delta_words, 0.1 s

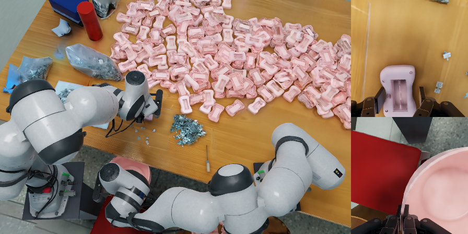R -209 1352 194, 0 100 -9, 11 9 99, 7. L -138 1284 552, -1 100 0, -9 0 -100, 57. Camera 1292, 1 92 39, 100 -1 0

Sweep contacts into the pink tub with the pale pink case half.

R close 7 L left 2 up 11 near 3 tipaway 0 close 11
